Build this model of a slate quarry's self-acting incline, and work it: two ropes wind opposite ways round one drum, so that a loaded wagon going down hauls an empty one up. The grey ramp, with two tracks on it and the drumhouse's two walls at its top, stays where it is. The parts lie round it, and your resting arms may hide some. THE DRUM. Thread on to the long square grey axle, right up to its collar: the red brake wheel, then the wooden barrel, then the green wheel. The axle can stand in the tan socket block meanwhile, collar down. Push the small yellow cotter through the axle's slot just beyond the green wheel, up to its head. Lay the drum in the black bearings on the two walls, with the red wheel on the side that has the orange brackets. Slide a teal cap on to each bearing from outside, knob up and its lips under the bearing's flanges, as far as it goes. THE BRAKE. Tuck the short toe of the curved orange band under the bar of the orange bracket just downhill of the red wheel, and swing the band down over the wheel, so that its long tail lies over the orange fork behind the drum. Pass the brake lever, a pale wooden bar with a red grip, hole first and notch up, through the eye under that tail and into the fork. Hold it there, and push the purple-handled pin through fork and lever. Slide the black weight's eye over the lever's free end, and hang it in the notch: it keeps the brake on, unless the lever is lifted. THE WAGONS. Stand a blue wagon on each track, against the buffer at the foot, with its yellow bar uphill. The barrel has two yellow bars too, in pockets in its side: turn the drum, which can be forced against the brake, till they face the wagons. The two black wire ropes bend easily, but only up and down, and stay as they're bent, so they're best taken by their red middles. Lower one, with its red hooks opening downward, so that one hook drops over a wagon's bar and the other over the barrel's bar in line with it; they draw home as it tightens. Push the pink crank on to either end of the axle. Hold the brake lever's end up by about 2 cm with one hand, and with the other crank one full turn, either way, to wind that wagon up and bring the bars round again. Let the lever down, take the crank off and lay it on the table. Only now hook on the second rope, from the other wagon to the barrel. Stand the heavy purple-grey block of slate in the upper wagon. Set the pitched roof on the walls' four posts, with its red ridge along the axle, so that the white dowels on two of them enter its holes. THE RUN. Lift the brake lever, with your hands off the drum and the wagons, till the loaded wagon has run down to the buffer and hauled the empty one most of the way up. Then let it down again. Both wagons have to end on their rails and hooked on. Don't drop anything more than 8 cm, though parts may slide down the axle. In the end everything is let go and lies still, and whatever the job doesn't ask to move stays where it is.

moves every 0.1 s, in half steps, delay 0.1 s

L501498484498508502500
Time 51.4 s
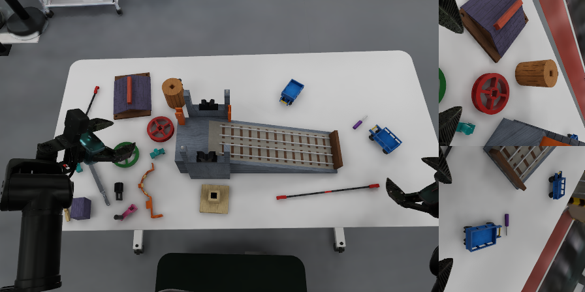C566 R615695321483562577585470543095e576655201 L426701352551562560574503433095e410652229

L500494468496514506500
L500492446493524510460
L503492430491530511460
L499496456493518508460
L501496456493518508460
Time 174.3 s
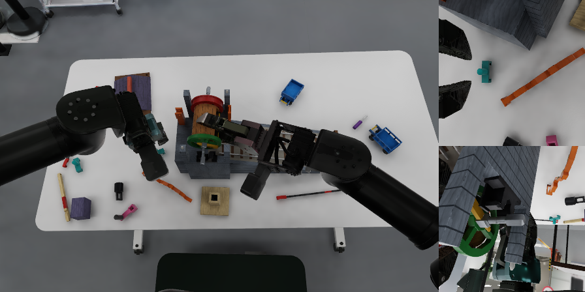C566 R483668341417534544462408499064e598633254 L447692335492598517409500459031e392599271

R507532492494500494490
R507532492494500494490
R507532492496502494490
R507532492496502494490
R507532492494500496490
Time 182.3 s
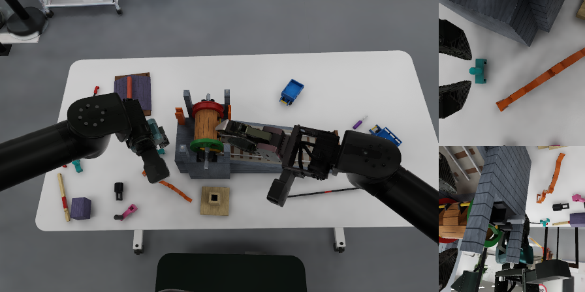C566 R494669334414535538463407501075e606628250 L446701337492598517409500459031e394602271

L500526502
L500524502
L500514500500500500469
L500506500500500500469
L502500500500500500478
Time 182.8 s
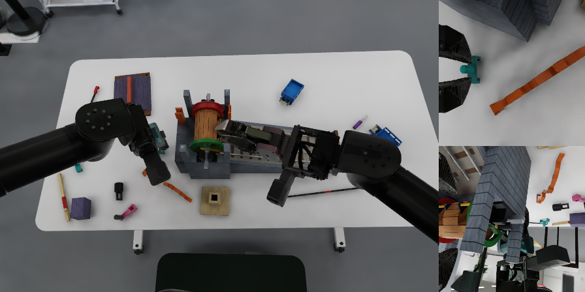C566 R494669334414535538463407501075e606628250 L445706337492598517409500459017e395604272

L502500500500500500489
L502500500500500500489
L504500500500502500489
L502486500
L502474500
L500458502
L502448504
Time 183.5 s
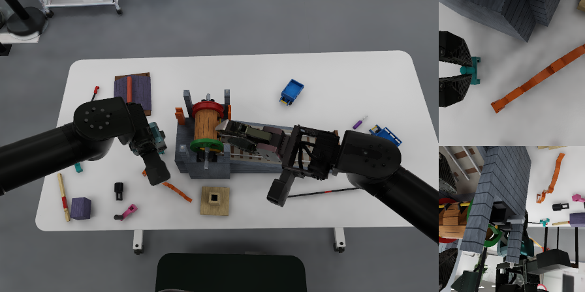C566 R494669334414535538463407501075e606628250 L446704336492598517409499459012e395603272

L502452506
L502464506
L500480504
L500490502e496506496
L500496500e498508496
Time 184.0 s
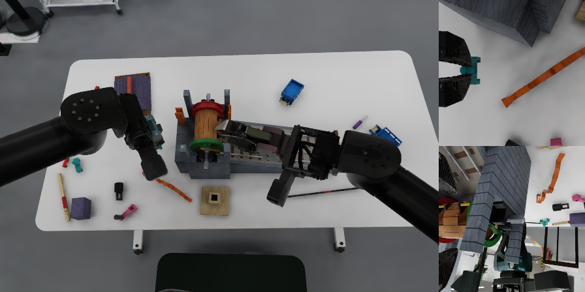C566 R494669334414535538463407501075e606628250 L446696337492598517409499459012e393600271

hold
hold
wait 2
R510498499494506500500 L507476515500502500490
R522498500488510501500 L512456525502506500490
R530498500486514501500 L519440539504508500490
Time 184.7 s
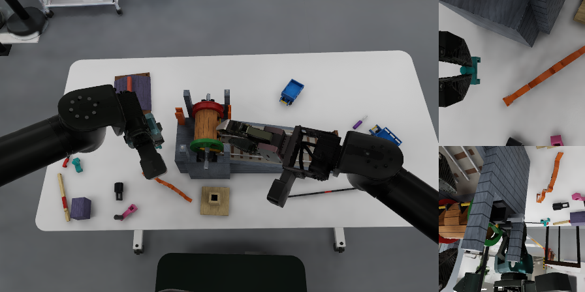C566 R495668334415535539463407505075e607628249 L446693338492598517408499461012e393600271

R534500500484516499500 L519438539502510500490
R532500498484514501500 L521434542504510500490
R520500499490508501500 L512456529
R522500500488510499500 L516458527504506500490
R530498500484514501500 L520452531504508500490
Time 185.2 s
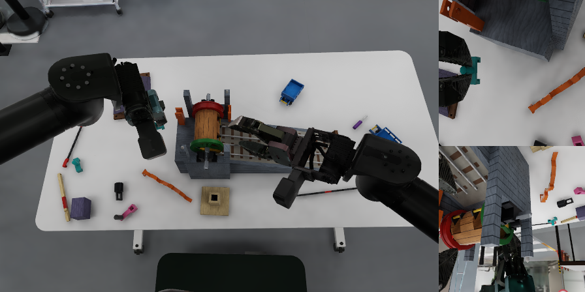C566 R502668334420540544466408521075e611626244 L450680346493598520405499468012e397594276

R534496500484516501500 L525438542506508500490
R524500500488510499500 L518454529504506500490
R524498498488510501500 L522456532504506500490
R532500498486514501500 L526452536504508502490
R536500497484514501500 L533442542506510500490e534488522
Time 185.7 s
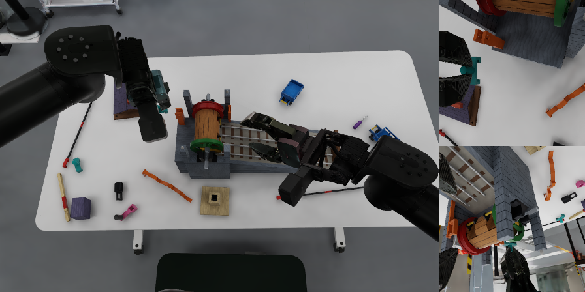C566 R509667334424545547470412537075e615623240 L455668353493597524403499475012e402590280

R524500498488510501500 L524458532504508500490e525494516
R526498500488510501500 L532466530504508500490
R532498496484514501500 L542464533504510500490
R540498499484516501500 L551454540504512500490
R524498496488510501500e507496484 L534468526504508500490
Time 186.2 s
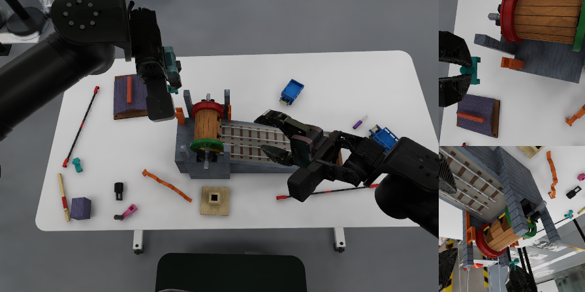C566 R517666333429551549477418552075e619619236 L464658362495596527401499484012e411587285

R526500496488510501500e507496484 L547484515500510498490
R532496496484514503500 L561494510496514498490
R542498497482516503500 L577494512494518496490
R526498498490510501500 L548498507496510498490
R534498494486514503500 L540512497494506500490
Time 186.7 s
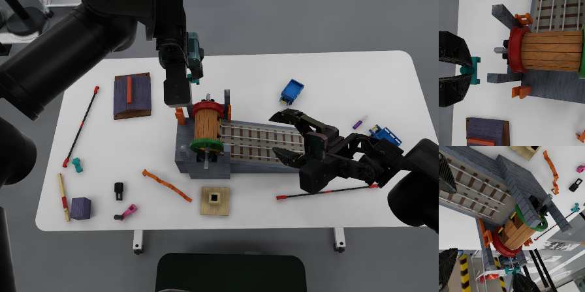C566 R525666332434556550485425564075e622615233 L478654366500596526400501496012e425584290

R549496491477520506500 L551528486488508501490
R540498497486514503500 L545524485490508501490
R541498493486516503500 L525524488492502501490
R555496488477522506500 L515526487490500501490
R567492489475526508500 L511520489492500501490
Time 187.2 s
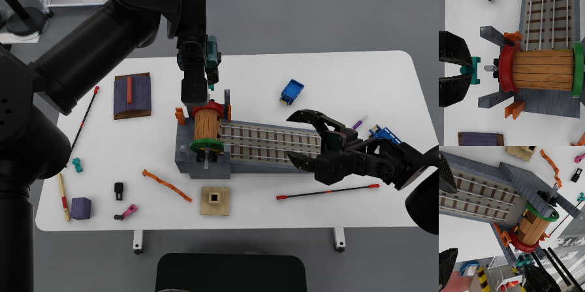C566 R535665330438560550500436577075e626608229 L486659363500598519400500501012e436585292

R567494491475528508500 L504508496
R567496487477526508500
R567494487479526511500
R569494485479528511500
R571496485479528511500
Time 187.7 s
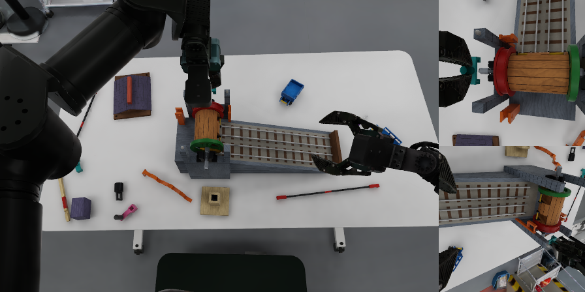C566 R552663327444565551526455586075e630591224 L487660363500599517400500500012e439586292

R573496483481528511500
R574500481481530511500
R574502479481530513500e489414491
R574498479483530513500e487424489
R576502477483532511500
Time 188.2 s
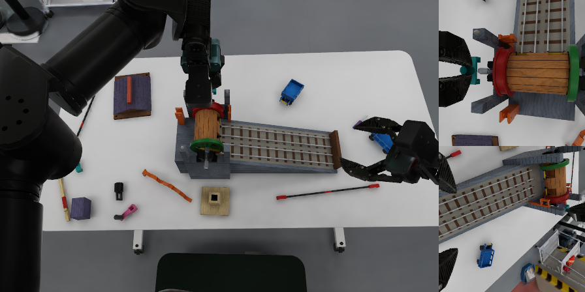C566 R568660322449567554553475581075e629570220 L487661362500599517400500500012e439586292

R572498479485532513500
R545500487491518507500
R539500489493514508500
R539496489493518512500
R545498489493520508500
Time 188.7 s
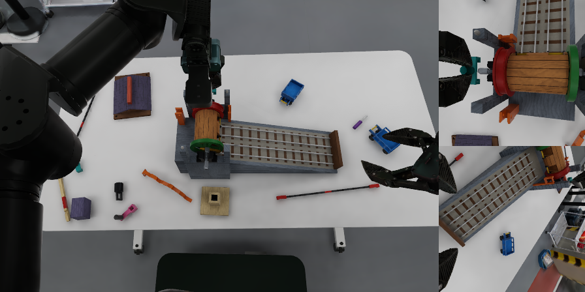C566 R581659318453567558571489570075e627560217 L487661362500599517400500500012e439586292

R527500492496510504500
R521500493496508504500
R521498493496510506500
R523498494498510504500
R520500495498508502500
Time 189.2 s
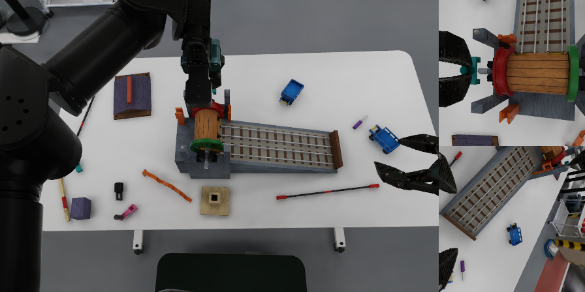C566 R587659316456567560578496562075e626557215 L487661362500599517400500500012e439586292

R516500495498506502500
R514498497498506504500
R516498495498508504500
R516500495498508502500
R510500497
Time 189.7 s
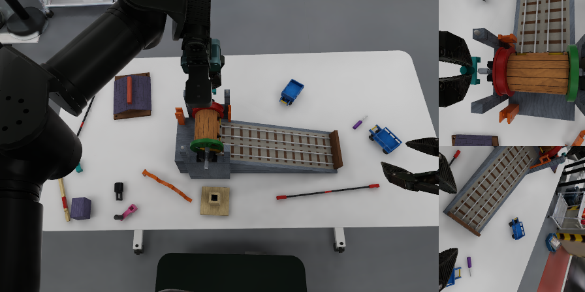C566 R591659315458567561582499557075e625555214 L487661362500599517400500500012e439586292

hold
hold
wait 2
L500512498
L500524496
L498524494
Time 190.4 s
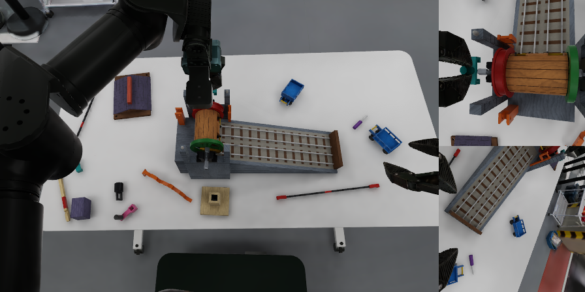C566 R592659315459567561583500556075e625555213 L488662362500599517400500501012e439586292

L496518494
L496510494
L496504494
L496500494
L499500490
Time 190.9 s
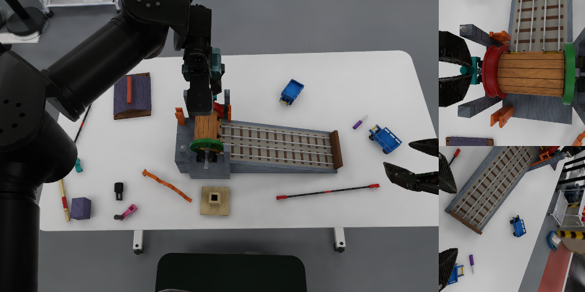C566 R592659315459567561583500556075e625555213 L487665360500599517400500500012e436588292

L501500488
L501500486
L501500488
L501500488
L501500486
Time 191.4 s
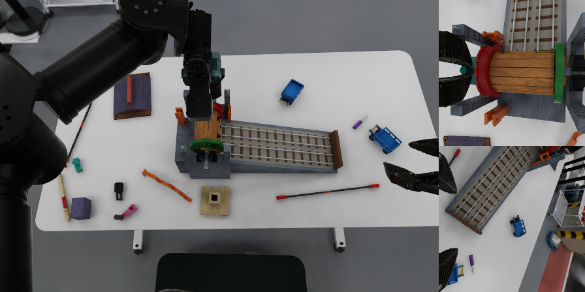C566 R592659315459567561583500556075e625555213 L487665357499599517400499500012e432589292

L501500488
L501500492
L500500494
L502500494
L502500494
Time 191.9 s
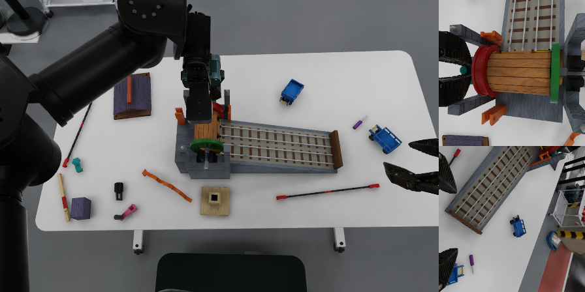C566 R592659315459567561583500556075e625555213 L487665356500599517400500500012e430589291

L502500494
L502500496
L502500496
L500500496
L502500496
L502500494
L502500496
L502500496
L502500496
L502500496500502500514
L502500496500502500513
L502500496500502498511
hold
L498500504
hold
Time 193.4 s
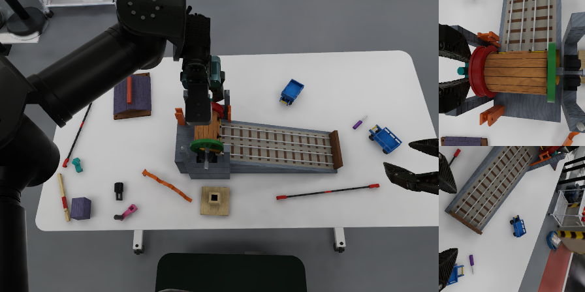C566 R592659315459567561583500556075e625555213 L487665355500599517400500501023e429589291

hold
hold
L500476496
L501454492
L493440491500490498500
L485442491498480494500
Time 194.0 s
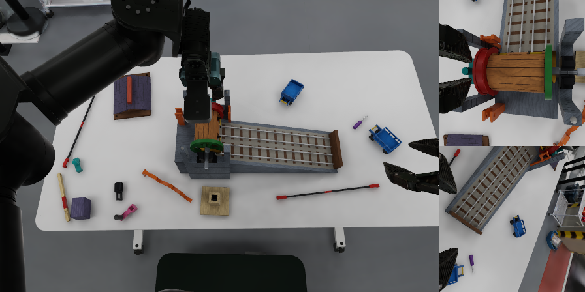C566 R592659315459567561583500556075e625555213 L487660354500599516400500500023e427587291

L469458490495470492500
L455472489492466493500
L443488486492464495509
L439498486492464495508
L433508483492464495506
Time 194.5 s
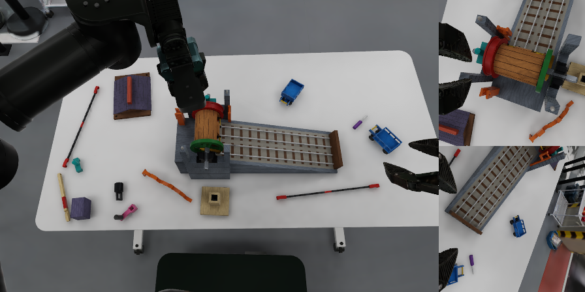C566 R592659315459567561583500556075e625555213 L478652352501599512404504474026e416585288

L429512483494464496500
L455510489496480498500
L457512489496480500500
L445516486494472498500
L449514488494478498500
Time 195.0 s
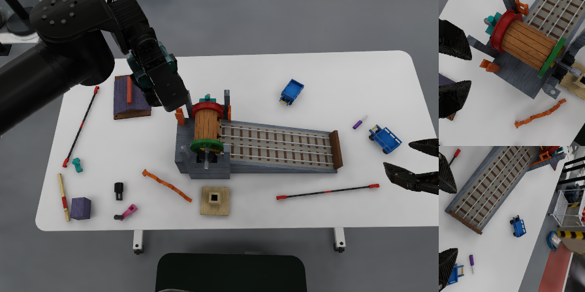C566 R592659315459567561583500556075e625555213 L462655349501600508415505447031e404587281

L449516488496478500500
L443520486496472500500
L447520486496476500500
L449520484496476502500
L441524484496472502500e472496476
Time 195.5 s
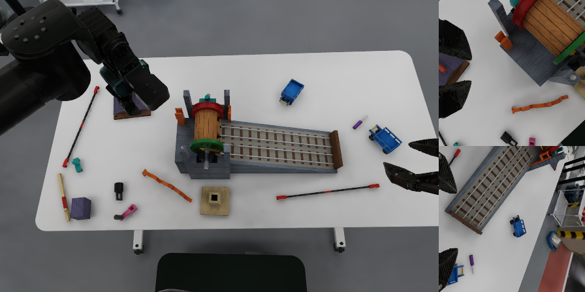C566 R592659315459567561583500556075e625555213 L448659346500600505430503429031e395589275

L447522486496478502500
L447520486498476502500
L441522484498472502500
L447522484496476504500
L449524484496476504500
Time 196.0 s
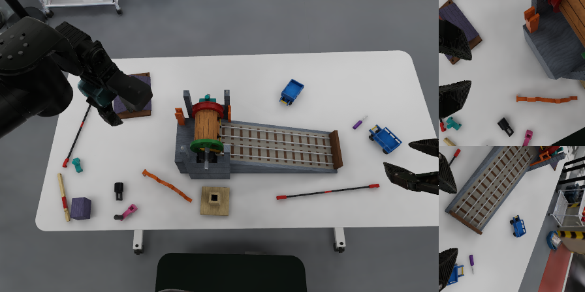C566 R592659315459567561583500556075e625555213 L434664343498600502448501414031e389589270

L441526484498472504500
L447524486498476504500
L451524484498478506500
L443528482498472506500
L451524482498478504500
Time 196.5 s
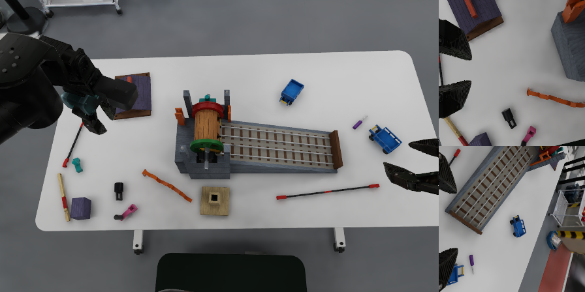C566 R592659315459567561583500556075e625555213 L421669340494600499469498405031e386591266

L451526482498476506500
L443530482499470508500
L455524485500478506500
L455524483498478506500
L445530482499470508500
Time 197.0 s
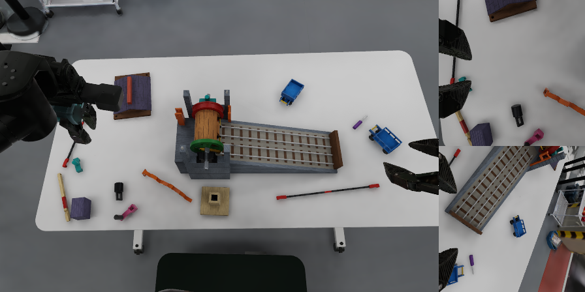C566 R592659315459567561583500556075e625555213 L409675336490599497492496400031e383592262

L455526485497478508500
L457528483497478508500
L451534484499470510500
L465528485499480508500
L475526488500482506500
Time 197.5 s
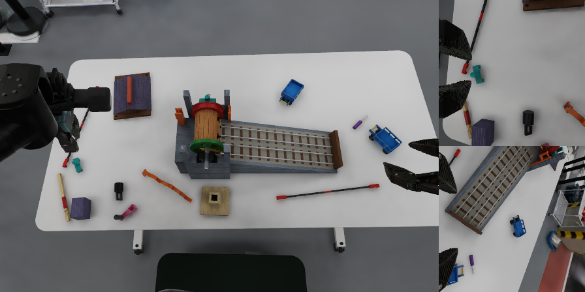C566 R592659315459567561583500556075e625555213 L397682333484598493516496401031e383595261

L473528488502478506500
L473530486500480506500
L485518491498490504500
L490516495500490504500
L488518493500488504500
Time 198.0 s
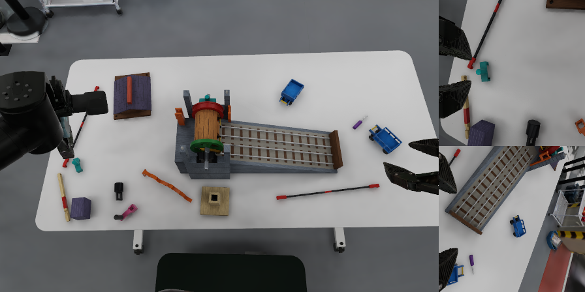C566 R592659315459567561583500556075e625555213 L391687331480598491530498405031e384597262

L491518491500490504500
L492514495500492504500
L494512496500494502500
L494512496500492502500
L494514496500492502500
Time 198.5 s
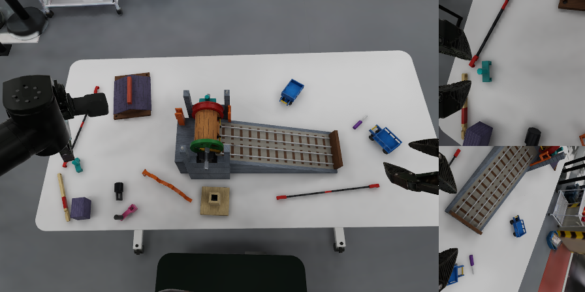C566 R592659315459567561583500556075e625555213 L388691330477597490538499407031e385599263

L496514498502494502500
L498508498
hold
hold
hold
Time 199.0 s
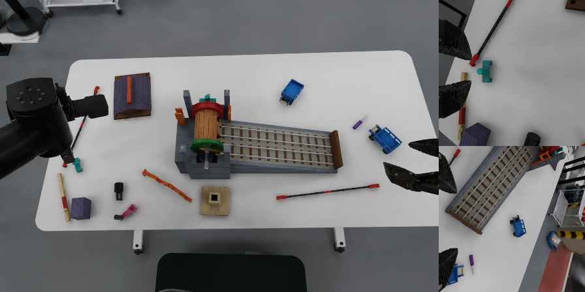C566 R592659315459567561583500556075e625555213 L387693329477597490541501409031e386601264

hold
L498518498
L494536496
L491546491
L491548491
L494538494
L496530496
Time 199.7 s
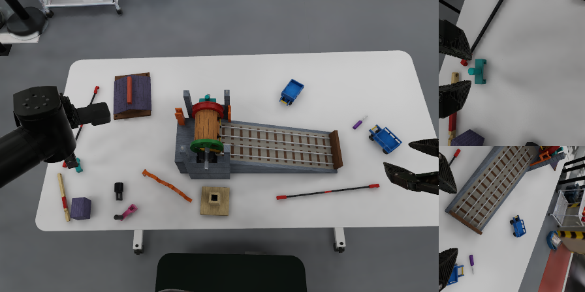C566 R592659315459567561583500556075e625555213 L386702328477597490541501409031e387604264

L496524498
L496522496
L498512498498500500469
L500504500498500500469
L500500500500500500479
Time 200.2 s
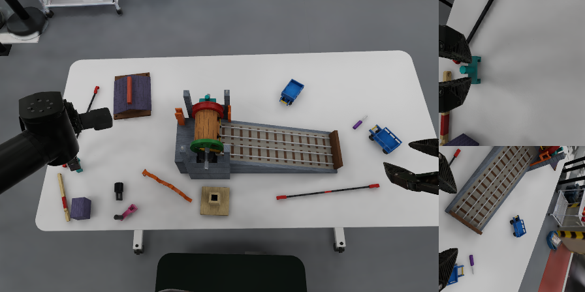C566 R592659315459567561583500556075e625555213 L385706328477597489541500409017e388606264

L500500500500500500489
L500502500500500500489
L498500500500500500489
L498488498
L500474498
L498458502
L498450504
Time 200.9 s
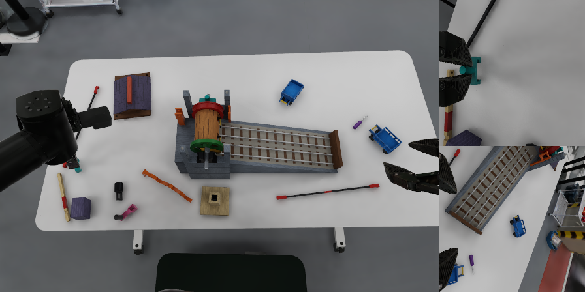C566 R592659315459567561583500556075e625555213 L386703327477597489541499409011e387605264

L496456504
L496466504
L496482502
L498494502
hold
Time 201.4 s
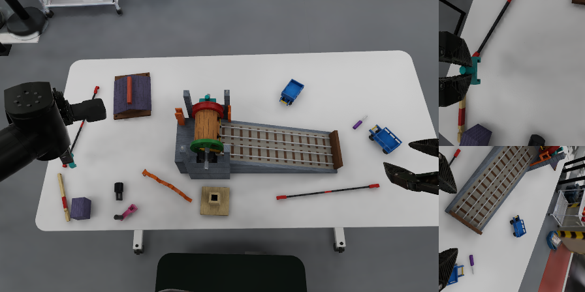C566 R592659315459567561583500556075e625555213 L385695328477597489541500409011e385601263

hold
L514492497498508498490
L531484492496516496490
L549476491497524492490
L557470488495530490490
L541478491497522492490
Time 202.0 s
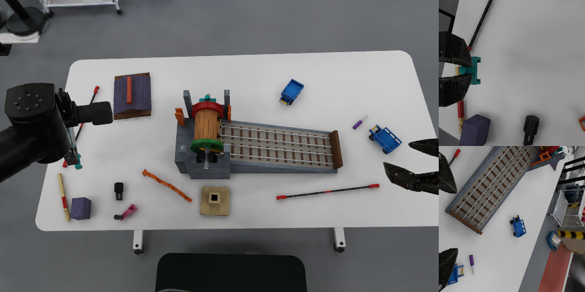C566 R592659315459567561583500556075e625555213 L393692326480597489529495404011e384599261

L541478493499520492490
L553472486497526490490
L547474491499524492490
L545474491498524494490
L555472486499528492490
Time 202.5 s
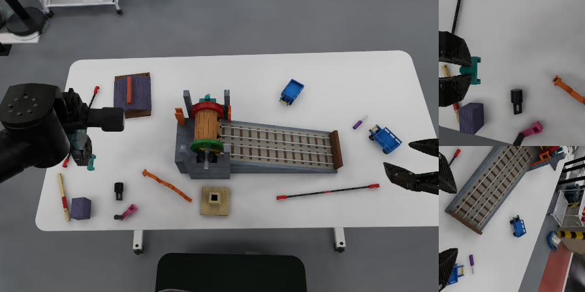C566 R592659315459567561583500556075e625555213 L406686323486598490507491401011e381596259

L547476489500524494490
L545474489500524494490
L557470488501528492490
L547474491501524492490
L547472491501524492490
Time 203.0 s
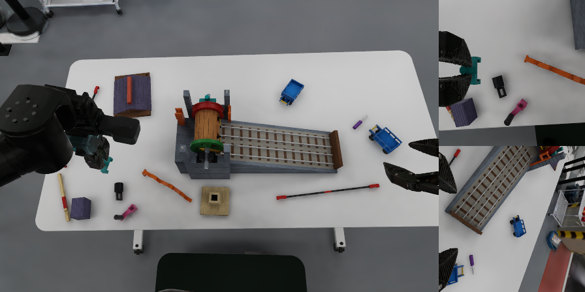C566 R592659315459567561583500556075e625555213 L419680319490599492483490402011e380594258

L555470486501528492490
L549474489502524494490
L547474489502524494490
L557470486503530492490
L547474491502524494490
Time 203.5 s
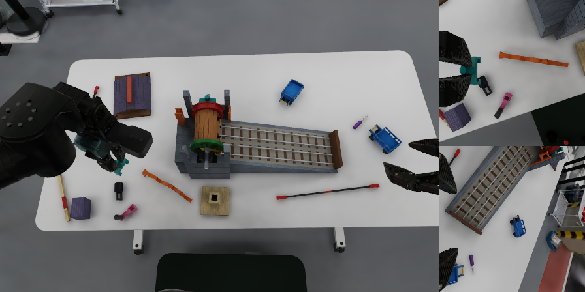C566 R592659315459567561583500556075e625555213 L432674316495600494460492409012e380592258

L547474491502524494490
L559470488505530492490
L549474489504524494490
L549476491504524494490
L559472488504530494490
